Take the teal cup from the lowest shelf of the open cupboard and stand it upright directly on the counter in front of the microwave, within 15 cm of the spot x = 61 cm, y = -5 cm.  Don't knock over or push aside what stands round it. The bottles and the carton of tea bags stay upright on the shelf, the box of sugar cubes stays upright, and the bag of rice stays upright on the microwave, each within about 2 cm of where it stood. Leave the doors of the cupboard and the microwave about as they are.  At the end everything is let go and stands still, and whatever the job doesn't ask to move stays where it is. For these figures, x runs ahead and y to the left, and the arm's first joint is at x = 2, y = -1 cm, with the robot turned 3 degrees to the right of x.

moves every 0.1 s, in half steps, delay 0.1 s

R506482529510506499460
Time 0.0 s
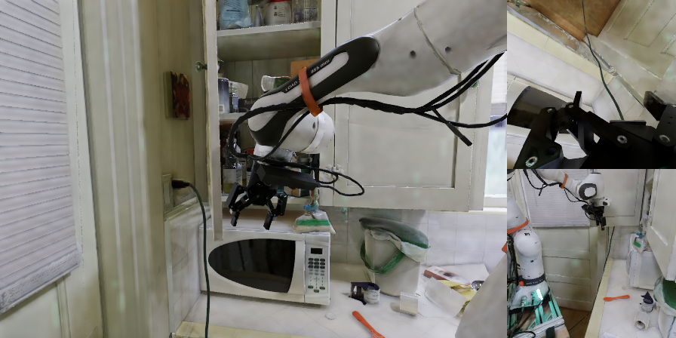C506 R497558416471595509411477461088e586473315

R511462559518512498460
R520440594530520497460
R524422618537526495460
R525414629541530495465
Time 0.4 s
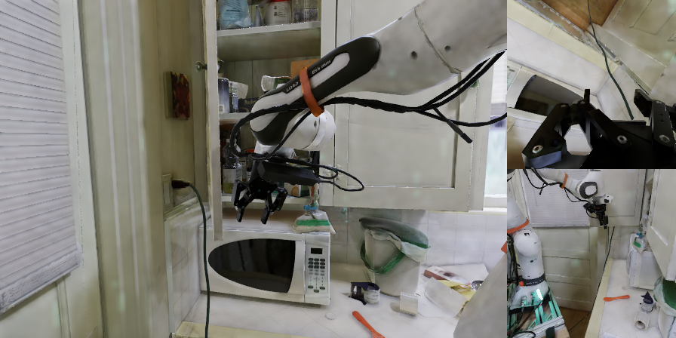C506 R499552426473594522408482464058e585473315

R523412632541530495474
R521414634541530495483
R519416636541530495492
R519416638541530495500
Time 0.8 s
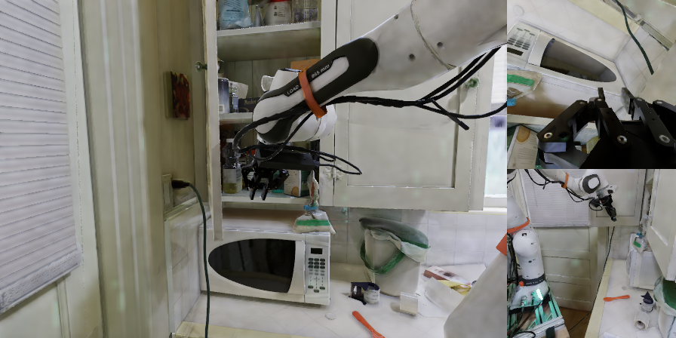C506 R503540442478588543404489474031e583473316

R518416640541530495500
R518416640541530495500
R516414642542530498500
R516414642542530498500
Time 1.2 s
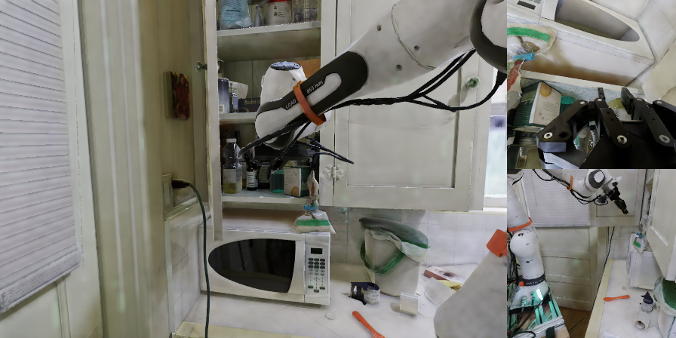C506 R507528461489577563401497486031e578473321

R516412642542528498500
R516412642540528499500
R514410644542528499500
R513414636534522501500
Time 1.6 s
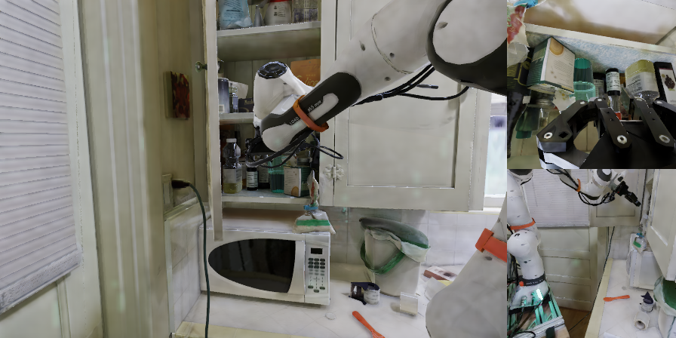C506 R511516480501561579400501501031e574474330

R511422627526518502500
R508444593514512501500
R503464560508508501500
R499480532504506500500
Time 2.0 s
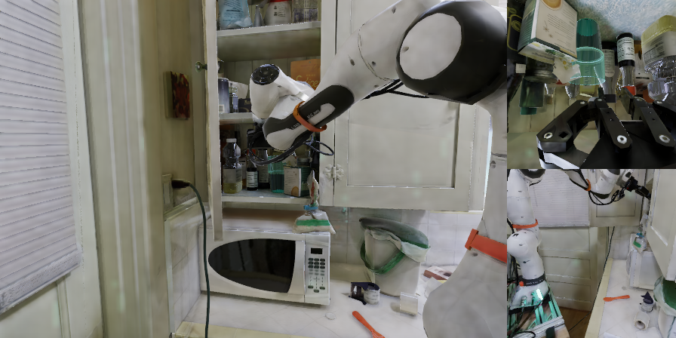C506 R513506495507551586400500508031e572475340

R499486516
R501488510
R503488508
R503492508
